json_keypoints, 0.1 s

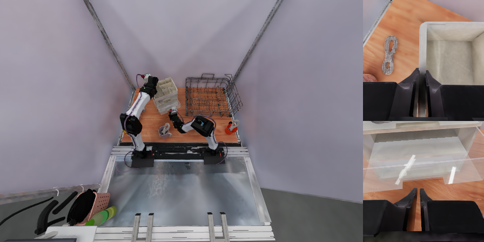R 378 63 95, 95 31 -9, 31 -95 0, 4. L 504 232 256, 77 35 -53, 41 -91 0, 8. Camera -164 3 936, 47 -4 -88, -4 -100 2
{"right": {"points": [264.7, 26.1, 105.3, 374.5, 74.8, 94.8, 382.0, 52.0, 94.8]}, "left": {"points": [411.1, 189.9, 319.0, 509.8, 219.1, 255.8, 498.2, 244.7, 255.9]}}

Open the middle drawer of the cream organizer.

{"right": {"points": [269.9, 25.8, 107.9, 381.1, 71.3, 97.5, 387.8, 49.0, 97.6]}, "left": {"points": [410.7, 189.2, 317.8, 507.4, 221.7, 253.9, 499.3, 240.0, 254.0]}}
